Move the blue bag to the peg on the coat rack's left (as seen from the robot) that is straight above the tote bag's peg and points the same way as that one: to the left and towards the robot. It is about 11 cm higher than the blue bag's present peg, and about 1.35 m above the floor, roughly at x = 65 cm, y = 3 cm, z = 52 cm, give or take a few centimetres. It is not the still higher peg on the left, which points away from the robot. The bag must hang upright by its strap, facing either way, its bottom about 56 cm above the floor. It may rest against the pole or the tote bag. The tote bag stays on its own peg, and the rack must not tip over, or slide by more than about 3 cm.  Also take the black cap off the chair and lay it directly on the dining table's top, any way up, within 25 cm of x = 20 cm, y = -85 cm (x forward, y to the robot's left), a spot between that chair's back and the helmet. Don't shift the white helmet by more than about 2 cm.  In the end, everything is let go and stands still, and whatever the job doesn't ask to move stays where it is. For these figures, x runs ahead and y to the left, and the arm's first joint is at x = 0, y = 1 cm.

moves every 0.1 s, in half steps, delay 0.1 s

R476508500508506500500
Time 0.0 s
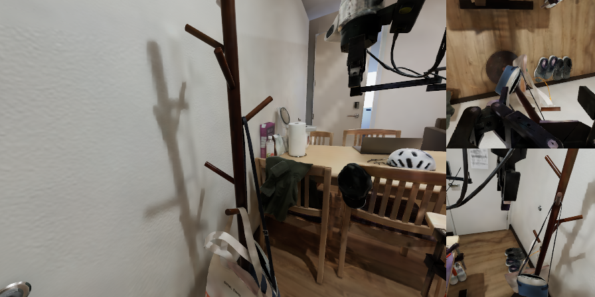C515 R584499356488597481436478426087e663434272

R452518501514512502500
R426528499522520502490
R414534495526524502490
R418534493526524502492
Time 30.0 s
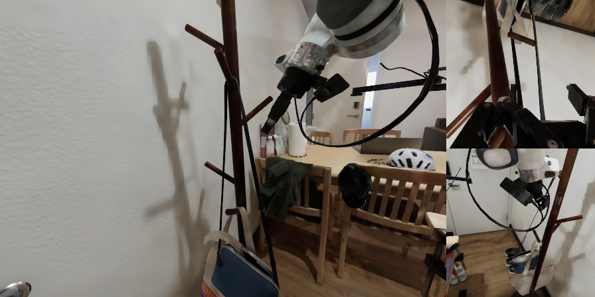C515 R527519360446584502473485405069e647431284

R534490496504502510518
R532490498502504510515
R530490498502504510506
R530488496502504510500
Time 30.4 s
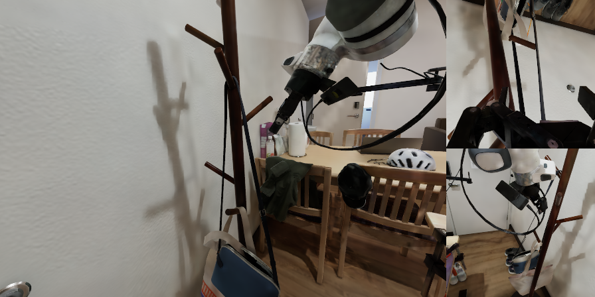C515 R531520360444583503473485405088e650431282

R526486496504502508500
R520484494504502508500
R514482494504500506500
R510482494504500506500
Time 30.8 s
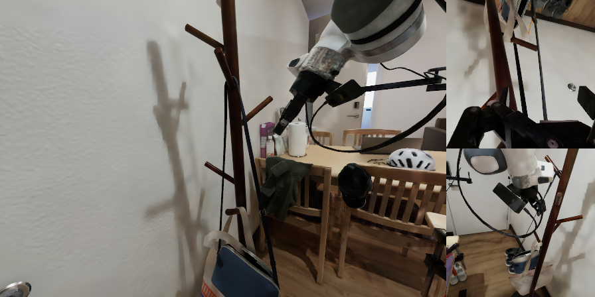C515 R534521360443582504472485405087e652431281

R508482496502500506500
R508482496
R508484496
R506488496
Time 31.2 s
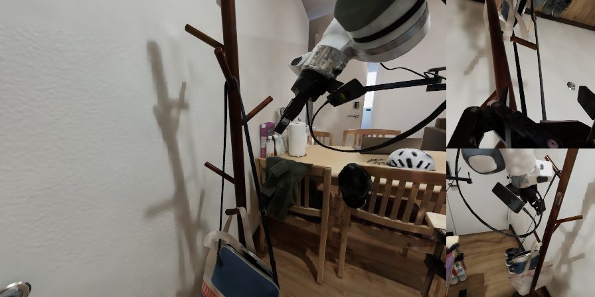C515 R534520360441581504472485405087e653431281

R504494498
hold
hold
R496504502
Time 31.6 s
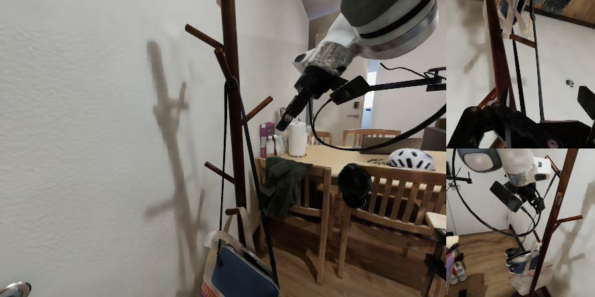C515 R535519359440580504472485405087e655432280

R496504502
R496502504
R498502504
R498502504
R498502504
R498502504
R498502504
R498500504
R498498502
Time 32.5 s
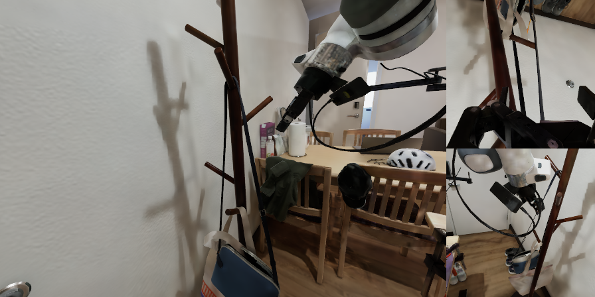C515 R535519359440580504472485405087e655432280

R498498502
R498496502
R498496502
hold
hold
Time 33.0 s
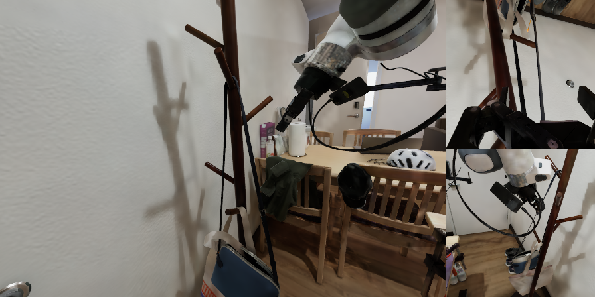C515 R535519360440580505472485405087e655431280

R500506504498502498500e494500502
R502518514494508498500e484498510
R504536532488516498500e470496522
R507558554482528496500e450494535
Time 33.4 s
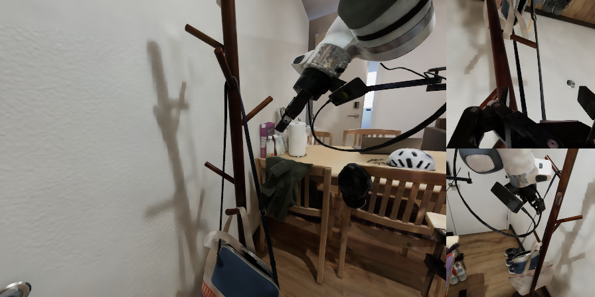C515 R535520361441580504470483406087e652431282

R513584576476540494500e429494551
R521610596470550492500e407498565
R533634614466560490500e389504579
R550656629466570486500e373514588
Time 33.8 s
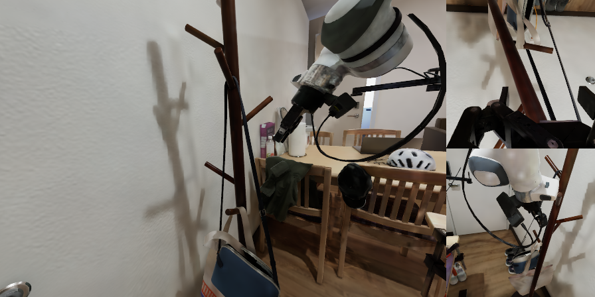C515 R539531370443582506454474415087e645431287

R570674641468578482500e359526596
R596688649470586478500e349542600
R624698654474590476500e345558604
R595642615484566482500e383550576
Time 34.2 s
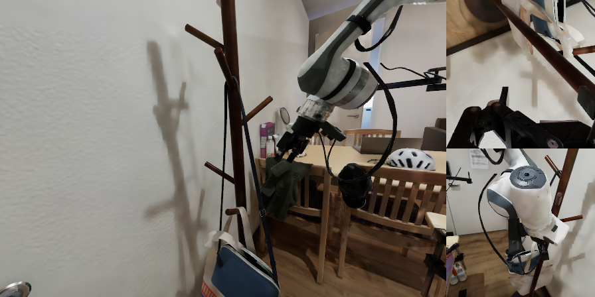C515 R551556390453588512424467443087e628434299

R613640613490568478500e381562572
R639638616494576474500e377578570
R684646626498588470500e369598576
R645612596500566476500e397582559
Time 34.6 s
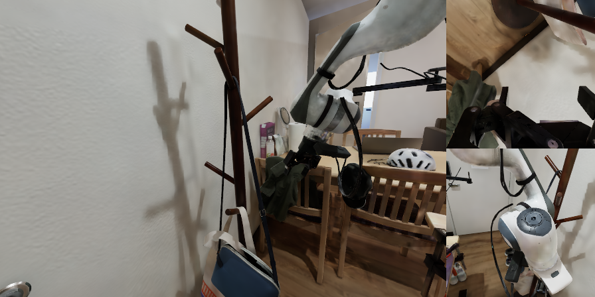C515 R572578407469593520406474476087e611442311

R667606596506566472500e395598559
R685592598514572468500e395612555
R723580603520578464500e391632557
R745564603527578460500e393650555
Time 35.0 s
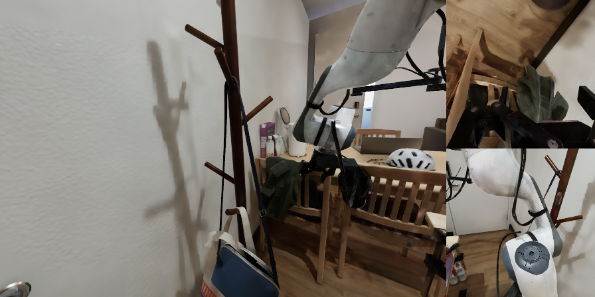C515 R603594423495595532402490515087e596458321

R743542597533572458500e399662549
R727516591539566458500e411666541
R703494583541556459500e424664531
R675476572540548463500e438656523
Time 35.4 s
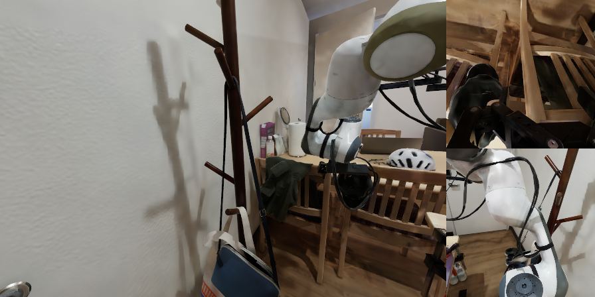C515 R635597434522588542410502543087e585474327

R649466562540540467500e450644515
R623460552536532472500e462628510
R599462541532526476500e472610508
R576468531526520482500e482586504
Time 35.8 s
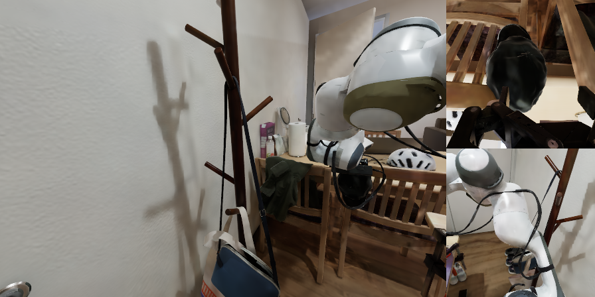C515 R657592444544574551420507560087e579492330

R552478519518514488500e488562502
R532488506512510494500e494538500
R518494500508508498500
R512498494506506500500
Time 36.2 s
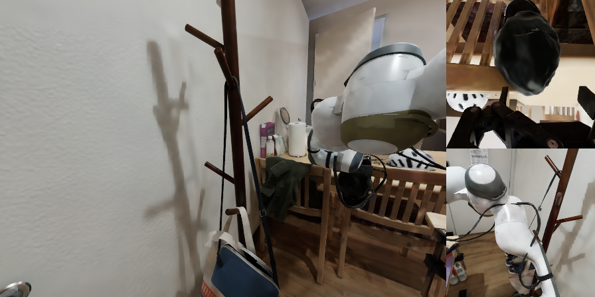C515 R664588448551566554423507564087e577502330

R510500492504506502500
R512502490502506502500
R512502490502506502500
R512502490
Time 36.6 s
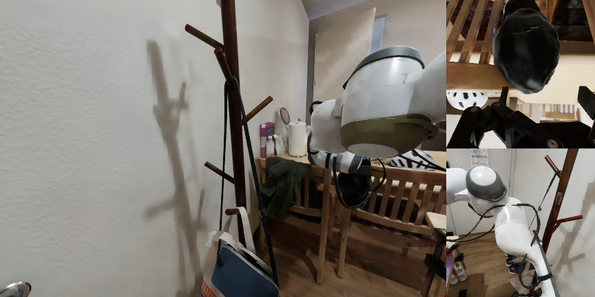C515 R664588448552565555424506565087e576503330

R512502490
R510502492
R506502494
R504502496
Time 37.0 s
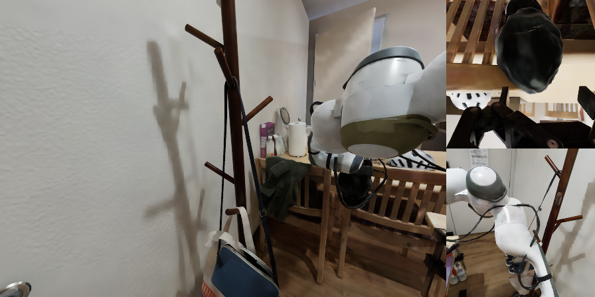C515 R665588447553565554425505566087e576503330

hold
hold
hold
hold
R496502500
R496502500
R496502500
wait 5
R512502522
R525506542502504498500
R541510567502506498500
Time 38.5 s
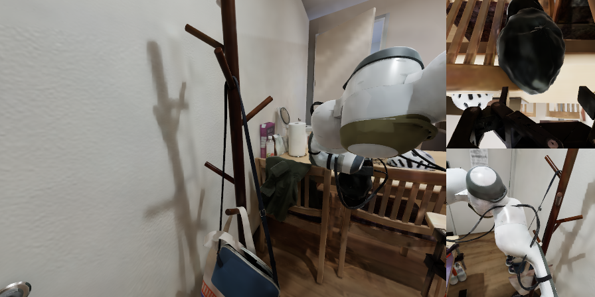C515 R666588447553565554426505567087e577503331

R551516577502506496500
R551520573502506494500
R547530561500504494500
R537536550498502494500
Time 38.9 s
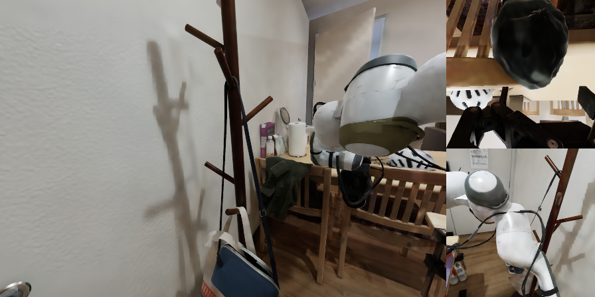C515 R672588456554564554428503569087e582505337

R529536542498500494500
R522530532498500494500e520542522
R518528526e520532520
R516526522
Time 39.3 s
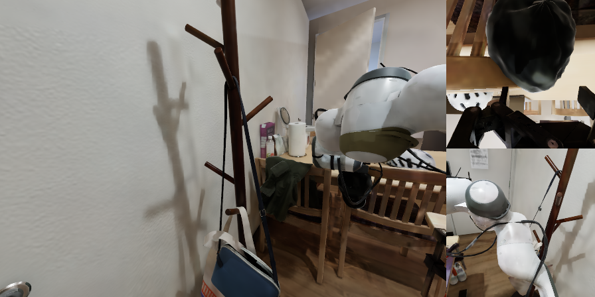C515 R676592461556564553429504570087e586510342

R514526520
R514526518
R514528516
R516530516e520524518
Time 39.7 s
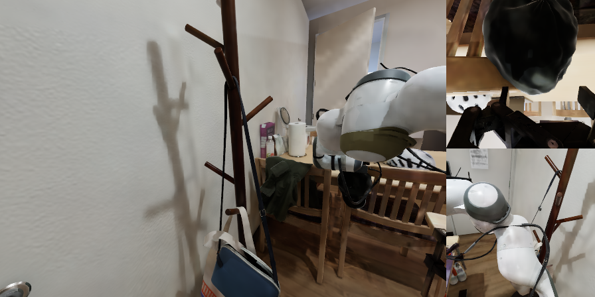C515 R677593463555564553429503570087e588511344

R514528512e518520516
R510524508498500496460
R506520506498500496460
R502516504498498498460
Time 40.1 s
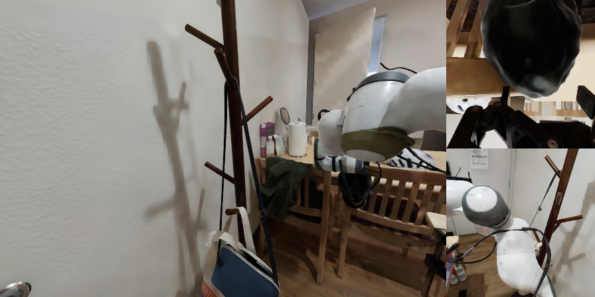C515 R679595464556563553429504570080e590511346

R502516502496498498460
R502518500496498498460
R504516500496500498460
R504516500496500498460
